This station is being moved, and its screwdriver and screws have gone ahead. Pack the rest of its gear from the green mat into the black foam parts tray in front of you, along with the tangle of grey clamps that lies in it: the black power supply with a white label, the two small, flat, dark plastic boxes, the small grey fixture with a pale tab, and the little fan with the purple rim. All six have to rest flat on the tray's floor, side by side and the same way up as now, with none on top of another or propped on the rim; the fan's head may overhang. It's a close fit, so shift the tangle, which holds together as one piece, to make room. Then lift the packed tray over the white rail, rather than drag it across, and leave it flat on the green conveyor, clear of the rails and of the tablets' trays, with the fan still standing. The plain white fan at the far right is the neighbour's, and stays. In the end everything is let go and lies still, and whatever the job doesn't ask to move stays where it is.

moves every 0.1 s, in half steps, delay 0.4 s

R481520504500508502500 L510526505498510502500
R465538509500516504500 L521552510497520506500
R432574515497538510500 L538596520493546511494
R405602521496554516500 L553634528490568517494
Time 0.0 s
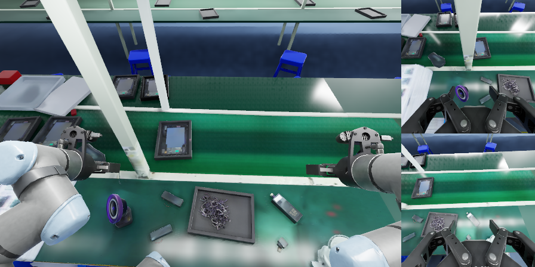C550 R590637327502586551600502493088 L419644334503589546600499496087

R385624523496574522500 L563660533488592523490
R373636523496588524500 L571674535485608527490
R369642525493602527500 L573680536483620530492
R367644525493610529500 L573680534483628532493
R367644525493616531500 L573680534480634534493
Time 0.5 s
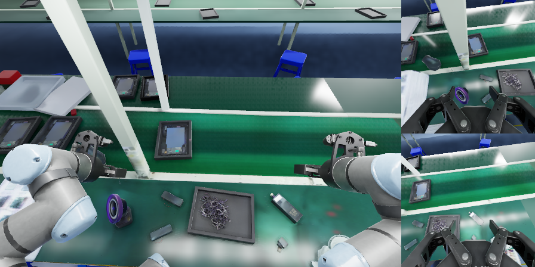C550 R582647329506587549597506476088 L424656337507590543597504475082

R367644525493622531500 L571678533480638534494
R367644523493626533495 L571678533480638536493
R369642523491628533495 L571678533480638534493
R369642521491628533495 L571682533480636534493
R369640523490630535490 L571684533481632532493
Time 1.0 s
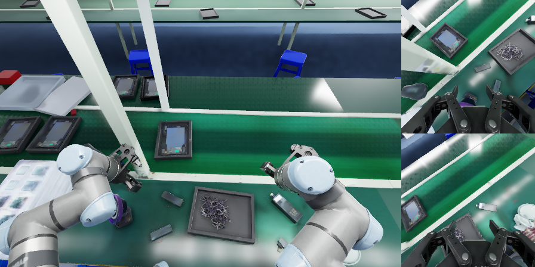C550 R562668333517591539569518429088 L434683342514595526560513421074

R369638523493628533500 L571688533483624530492
R367640525493628533500 L571692533483616528492
R365640524493624533500 L556674526488590523494
R365642524491622533500 L540654518490566517495
R361644526491618533500 L523610508495542512500
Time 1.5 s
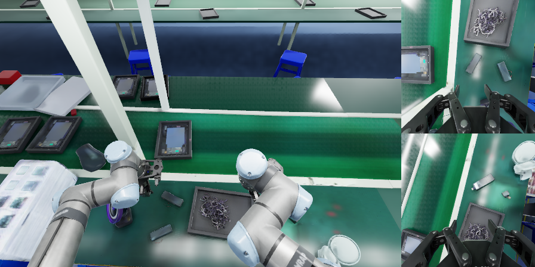C550 R542689336520596521506520402083 L444710347509599508492508401064

R361648526491614531500 L512570503497524506500
R362650528493604529500 L506540501498512504500
R364654528493596525500 L502520500
R395642522494572519500 L502510500
R424630514497554514500 L500506500
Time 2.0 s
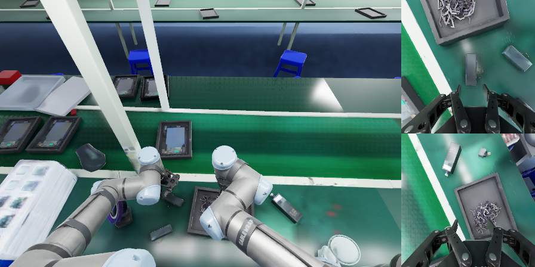C550 R519713341510599505439511422078 L451733351500600500454500411059

R455594507497532510500
R476562502497518506500
R488536499500510504500
R494518499
R498510500
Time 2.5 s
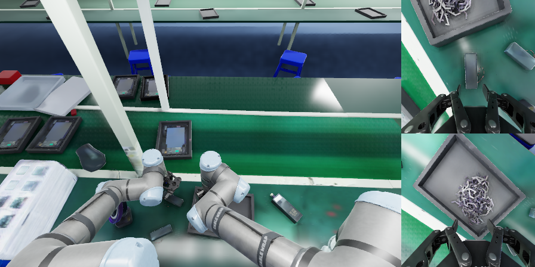C550 R505731344502600501415502448078 L451735351499600500452499412059

R498504500
hold
hold
hold
hold
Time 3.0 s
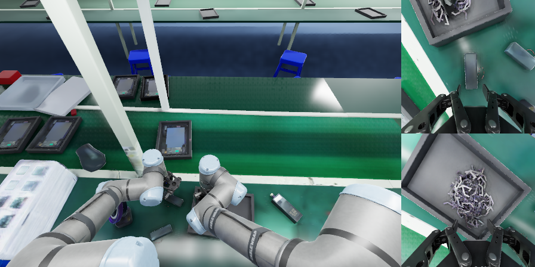C550 R504736344500600501413500452078 L451735351499600500452499412059

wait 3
R500508498
R498516498
R498524500
R498532500
R498536500
R498536500
R498532496
R497526490
R496518483
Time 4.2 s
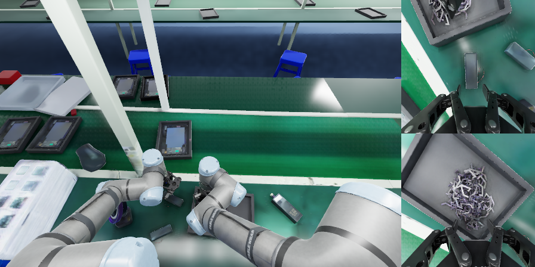C550 R504739344500600501413500452078 L451735351499600500452499412059

R496512479
R496506483
R497502488
R499496494
R498492496
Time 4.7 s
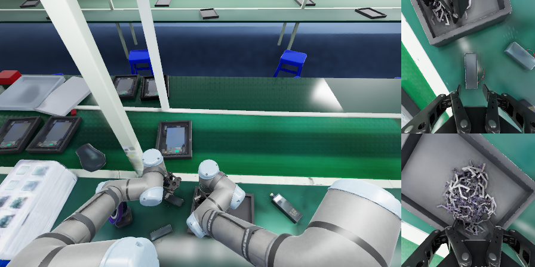C550 R503742342500600501413500452078 L451735351499600500452499412059

R494492501500488500495
R489492507500476500495
R487492511500462500491
R482494514500454500491
R482496514500450500490
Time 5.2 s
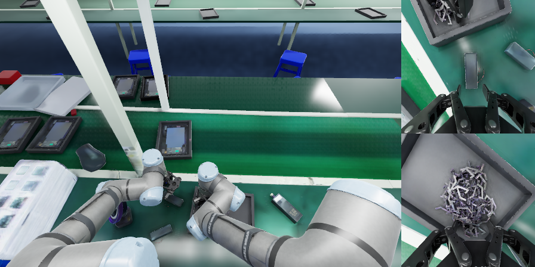C550 R503743341500600501413500451078 L451735351499600500452499412059

R482496514500450500491
R485498511500462500495
R489498507500474500495
R494500503500484500500
R496500502500492500500
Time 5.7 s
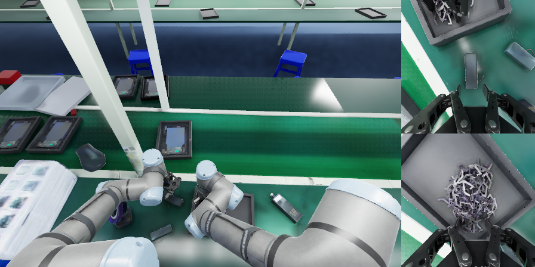C550 R501742342500600500425500434069 L451735351499600500452499412059

hold
hold
hold
hold
hold
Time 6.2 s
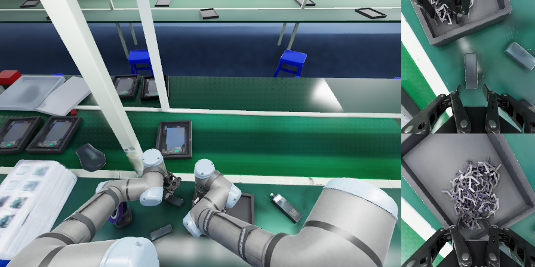C550 R499741343500600500433500426064 L451735351499600500452499412059

hold
R500498504500498500495
R499498508500496500495
R499498508500496500494
R499498506
R502498504500498500460
R504498504500498500460
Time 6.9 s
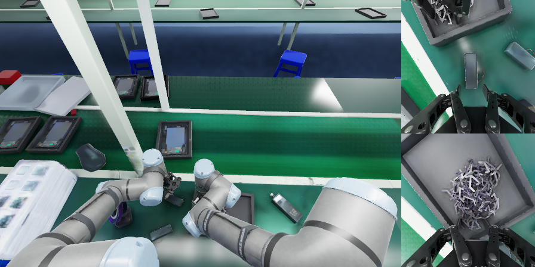C550 R499741343500600501434500425062 L451735351499600500452499412059

R504498502500500500460
R502498502500500500460
R502498500500500500460
R502500500500500500460
R500500500500500500460
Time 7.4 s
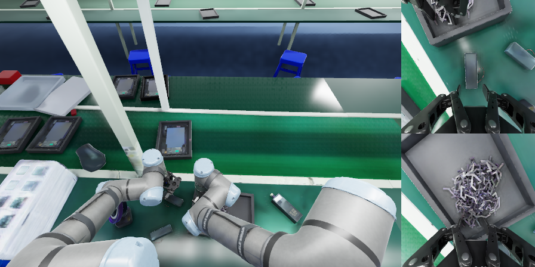C550 R499741344500600500435500424045 L451735351499600500452499412059

R509496491500494500490 L500514500500498500500
R518492482500486500490 L498530502500494500500
R530492467500476500490 L498540502
R541492456500466500490 L498546502
R545494450500462500490 L498542502
R548496447500458500490 L498538500
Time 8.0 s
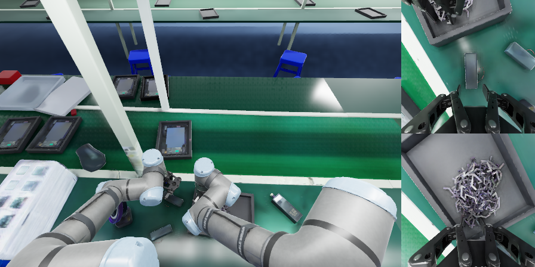C550 R500741343500600500437500423045 L451736351499600500453499412059

R550498445500456500490 L500526500500500500492
R552500443500456500490 L500518500500500500492
R552500443500456500490 L500506500500500500460
R554500443500454500490 L500498500500500500460
R547502451500464500490 L500496500500500500460
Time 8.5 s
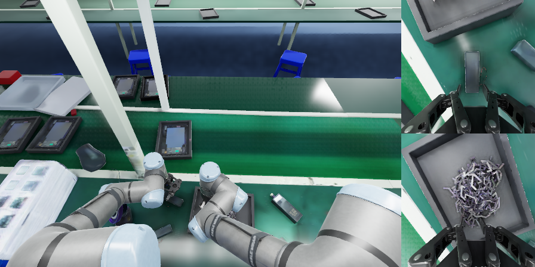C550 R507740336500600500453500412045 L451742351499600500454499411059

R539502456500472500490 L500496500500500500460
R530504465500482500490 L500496500500500500463
R521508472500490500490 L500496502500500500463
R514506481 L500498502502500500463
R507504489
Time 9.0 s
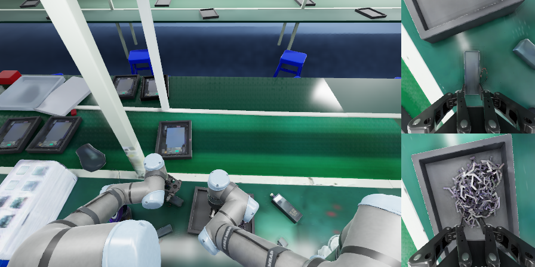C550 R514740329500600500471500404045 L451742351499600499454499411037

R505502494
R502502496
hold
hold
hold
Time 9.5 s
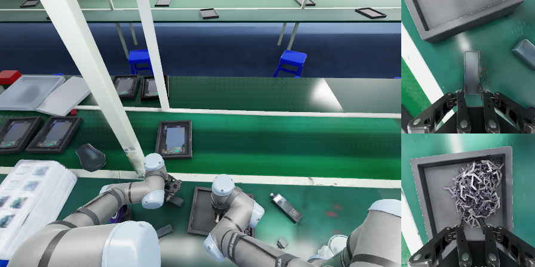C550 R517741326500600500475500403045 L451742351499600500454500411037

hold
hold
R498498500500500500514 L500474500
R498498500500500500509 L500448500
R500476500500500500509 L533424495498496500490
R500452500500500500509 L565406495500492500490
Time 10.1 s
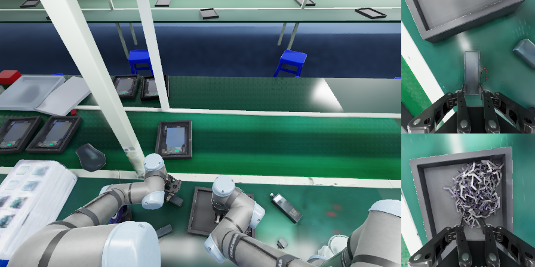C550 R517741326500600500475500403045 L451742351499600500454500411037

R502422500500498500507 L616422488500486500490
R504398500500494500500 L659440482500482500490
R546404483500480500500 L687464477500478500490
R590416463500466500500 L706480475500474500490
R632446447500450500500 L716492474500472500490
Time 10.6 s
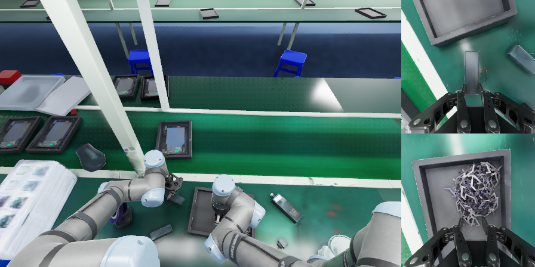C550 R517737325500600500475500403054 L456733350499600500456500410037

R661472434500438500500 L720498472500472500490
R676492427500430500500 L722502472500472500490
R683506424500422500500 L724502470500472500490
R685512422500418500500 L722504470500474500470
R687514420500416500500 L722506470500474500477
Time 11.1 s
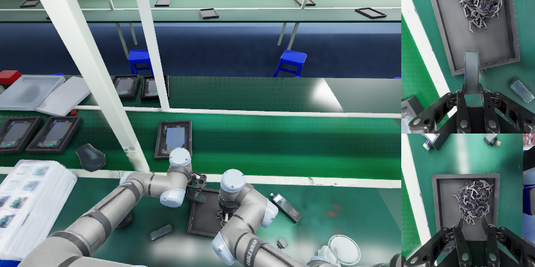C550 R530725320500600500495500400054 L488729347499600500469500405033

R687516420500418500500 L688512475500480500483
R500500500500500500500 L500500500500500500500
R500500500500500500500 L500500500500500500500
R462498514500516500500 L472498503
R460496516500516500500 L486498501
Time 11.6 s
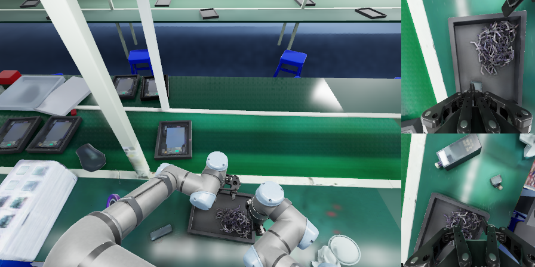C550 R558726309500600501535501407054 L520730343499600500482500402000

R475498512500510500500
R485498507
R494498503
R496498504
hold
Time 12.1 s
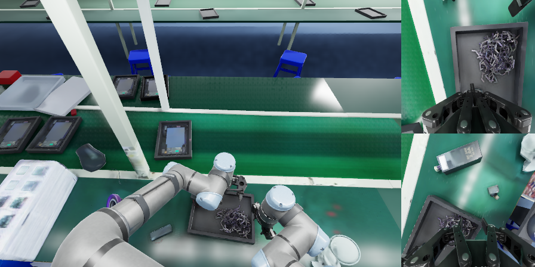C550 R556726309500600500533501406054 L518730343499600500481500402000

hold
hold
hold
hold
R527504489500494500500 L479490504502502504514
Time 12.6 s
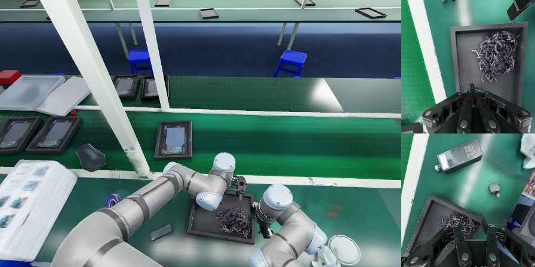C550 R555725310500600500532501405054 L518730343499600500481500402000

R551506477500488500500 L459482506501504506512
R595510457500468500500 L427474511504510517530
R633514441500452500500 L400472514506514523530
R658520430500440500500 L380478516507518529536
R673526423500434500500 L366486517507520533536
R637544436500444500500 L374496513507516529532
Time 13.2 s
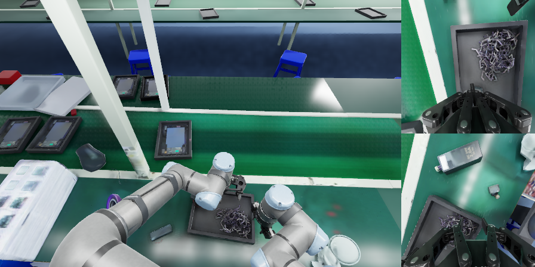C550 R559726308500600501536501407054 L515728344498600501480500402012

R599562452500458500500 L384502510506514525529
R557554470500474500500 L419504508504510517515
R530542483500486500500 L447504505503506510510
R515526489500492500500 L472502503501504506500
R507514495 L486502501
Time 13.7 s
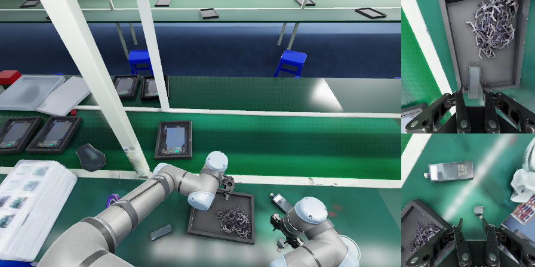C550 R581730299500600501561501421054 L497726346483598505472500404048

R504508496 L494500501
R502504498
hold
hold
hold
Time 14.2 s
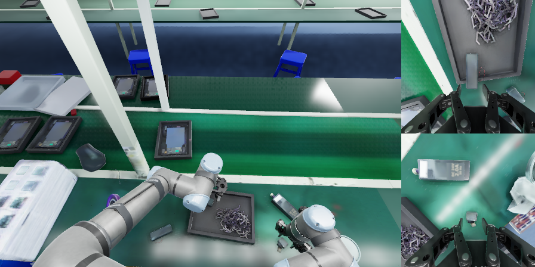C550 R585735297499600501566501425054 L490726347479598507469500405059

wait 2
L498516500
L494532501
L492542503
L490546501
L490544501
L492540501
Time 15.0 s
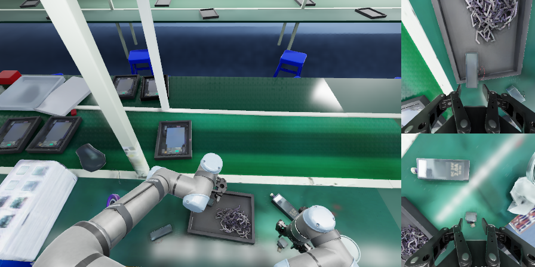C550 R585735297499600501567501426054 L490727347479597507469500405059

L494530501498500500492
L496520500498500500492
L498510500498500500460
L500502498500500500460
L500500498500500500460
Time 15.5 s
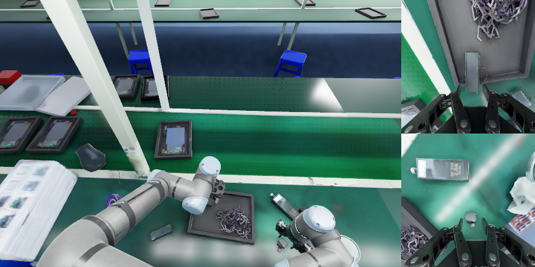C550 R585735297499600501567501425054 L489733347479597507469500405059

L500500498500500500460
L500500498500500500463
L500500500500500500463
L504484498498496496463
L508470499499494492490
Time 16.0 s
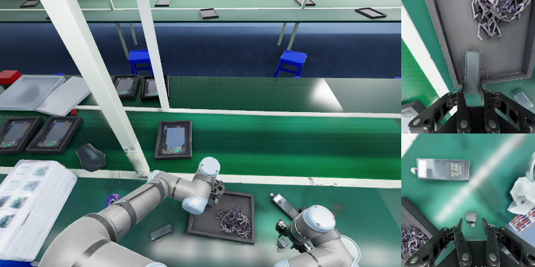C550 R585735297499600501567501425054 L489734347479598507469500405037

L537466494496484481490
L565466493495476473490
L598476488493468465490
L624484484492464461490
L643490482493472469490
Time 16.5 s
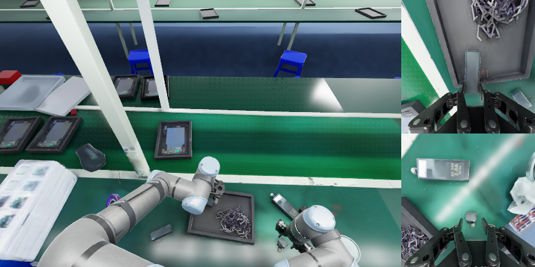C550 R585735297499600501567501425054 L489732347481598506470500404037

L653496481494480479490
L657500480497488488490
L659504480499494494490
L643512480
L628518483
